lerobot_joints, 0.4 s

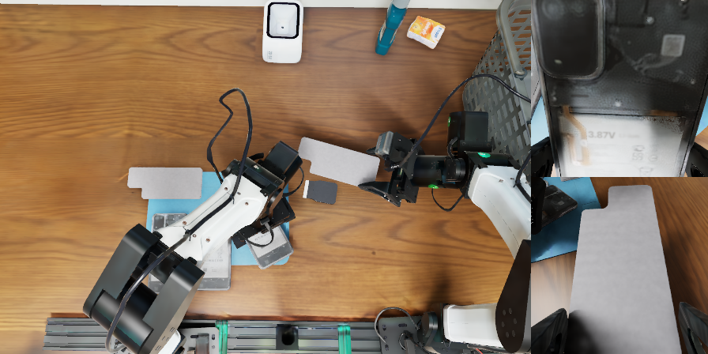R joints -7 90 47 -30 -54 -67, 304 -150 114, 27 78 -57, 94 -34 -1, 68. L joints -38 101 61 -52 3 -64, 221 65 46, -6 -2 -100, 43 -90 -1, 76. Camera 41 60 919, 31 -1 -95, -5 -100 0
{"right_j1.pos": -7.0, "right_j2.pos": 90.3, "right_j3.pos": 47.1, "right_j4.pos": -30.1, "right_j5.pos": -53.6, "right_j6.pos": -67.4, "right_grip.pos": 69, "left_j1.pos": -38.2, "left_j2.pos": 100.9, "left_j3.pos": 60.8, "left_j4.pos": -51.8, "left_j5.pos": 3.4, "left_j6.pos": -64.1, "left_grip.pos": 77}

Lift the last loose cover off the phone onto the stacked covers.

{"right_j1.pos": -7.0, "right_j2.pos": 90.3, "right_j3.pos": 47.1, "right_j4.pos": -30.0, "right_j5.pos": -53.6, "right_j6.pos": -67.4, "right_grip.pos": 58, "left_j1.pos": -42.9, "left_j2.pos": 94.3, "left_j3.pos": 56.4, "left_j4.pos": -52.5, "left_j5.pos": 1.1, "left_j6.pos": -46.8, "left_grip.pos": 63}
